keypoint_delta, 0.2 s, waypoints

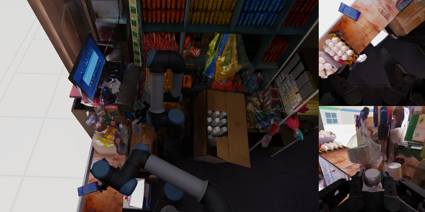R -177 1476 747, -72 21 -66, -68 0 74, 30. L -246 1147 214, -2 100 1, 70 1 71, 85. Camera 1805, 0 86 52, 100 0 0

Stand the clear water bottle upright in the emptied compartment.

R530474546454500548500500508 L500500500
